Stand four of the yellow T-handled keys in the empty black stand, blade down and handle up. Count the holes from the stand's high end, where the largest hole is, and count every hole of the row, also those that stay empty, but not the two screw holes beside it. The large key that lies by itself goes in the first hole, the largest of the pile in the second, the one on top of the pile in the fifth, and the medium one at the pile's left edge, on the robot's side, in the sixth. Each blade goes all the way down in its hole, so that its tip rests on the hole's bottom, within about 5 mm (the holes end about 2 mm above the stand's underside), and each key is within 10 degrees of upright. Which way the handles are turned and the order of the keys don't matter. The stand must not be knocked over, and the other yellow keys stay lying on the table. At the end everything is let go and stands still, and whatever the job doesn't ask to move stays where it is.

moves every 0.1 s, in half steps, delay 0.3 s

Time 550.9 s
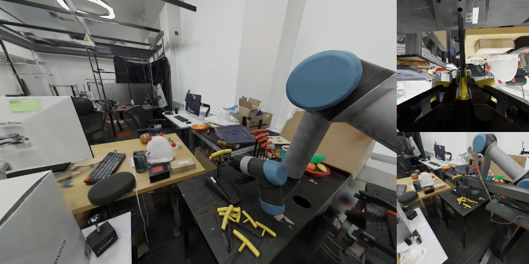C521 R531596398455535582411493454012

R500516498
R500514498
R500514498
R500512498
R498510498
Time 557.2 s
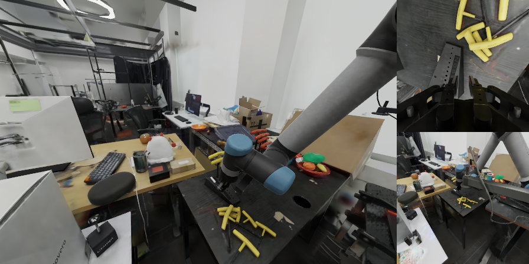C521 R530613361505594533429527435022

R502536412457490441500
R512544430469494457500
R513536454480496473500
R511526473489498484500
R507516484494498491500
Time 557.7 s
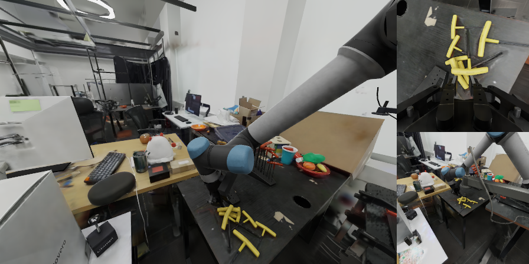C521 R527617346540591507445530422022

R503508493
R501504496
hold
hold
hold
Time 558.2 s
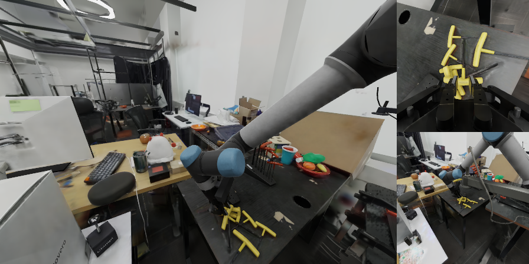C521 R528621341548587502449530419022

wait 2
R510514500502502502500
R520530500
R533548499
R543562499504502501500
R543564499
R541564502
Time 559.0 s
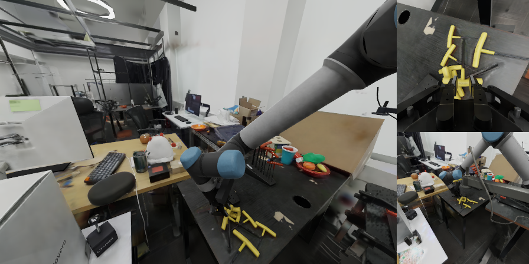C521 R529622341549587502449530419022

R535554501
R531548502
R525538503
R521532502
R515522503
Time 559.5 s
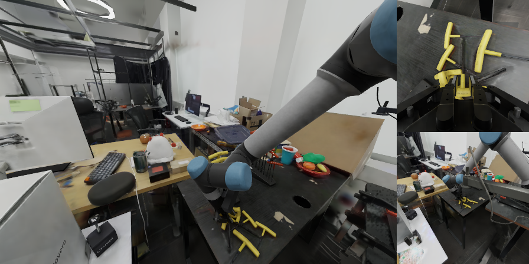C521 R534631341548588503449531420022

R511516502
R509510502
R506506501
R506504501
R504502501
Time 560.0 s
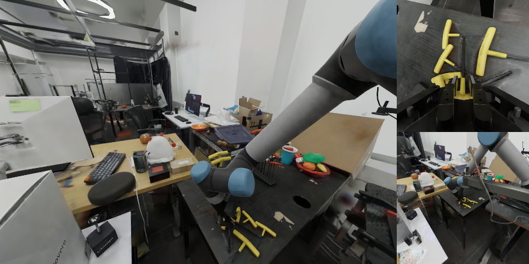C521 R537636341548588504448532420022

R504500501
hold
hold
hold
hold
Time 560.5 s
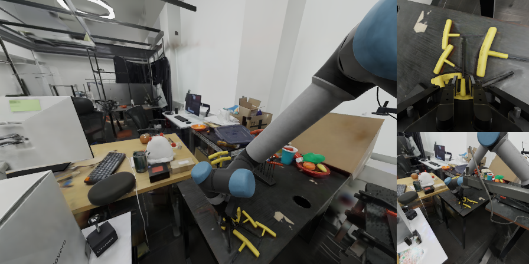C521 R538636341548588503448531420022

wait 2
R498498500500500500478
R498500500500500500478
R498498500500500500478
hold
R498476500500500502485
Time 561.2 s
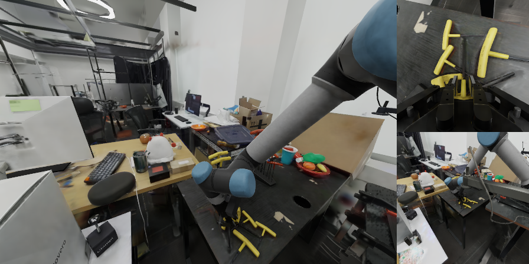C521 R538636341548587503448531420022

R496452503500500502491
R499414515509502514491
R499384525520504527491
R503372546533508544491
R505368564545512558491
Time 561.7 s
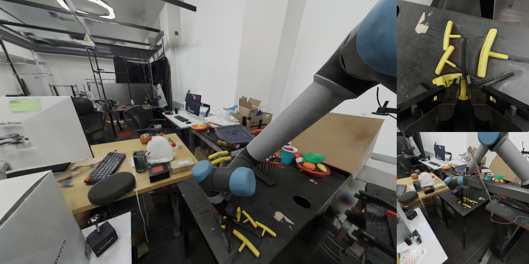C521 R538633342548588503448531420009

R508380580551514569491
R510392590556516576491
R514410597559516580491
R514422601560516582491
R517440603560516582491
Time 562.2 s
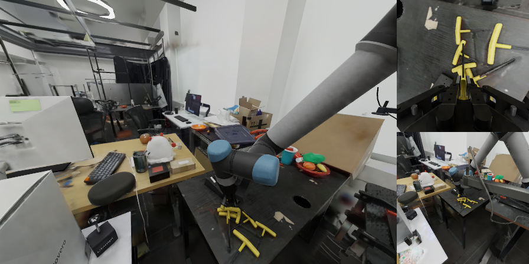C521 R538617349527595517438531428009

R519452604560516582491
R521470602561516581491
R523484602561516579491
R522504596558516576491
R518520590553514571491
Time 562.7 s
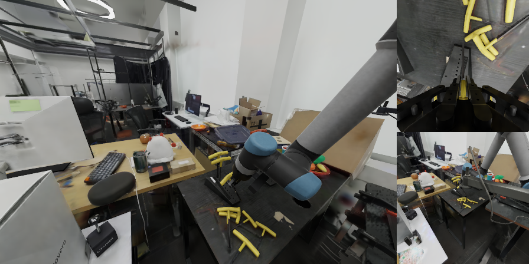C521 R539606364490588546421520443009

R510532578539510553491
R500540569526506536491
R497534547514504520491
R496526531506502509491
R497516517
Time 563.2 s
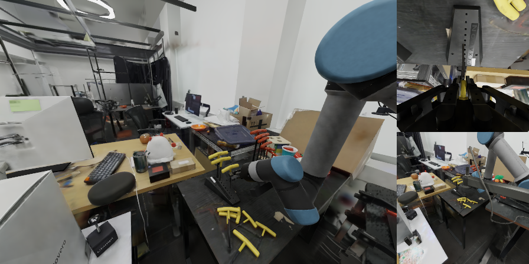C521 R541607380464561570412502453009

R500510508
R501506504
R500506502
R502504500
hold
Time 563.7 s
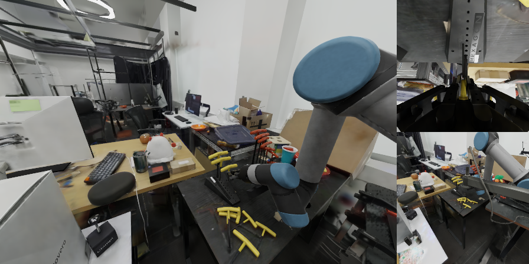C521 R540610384462558572411500454009

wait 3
R493500495
R486502493
R484502491
R484504493
R489506494
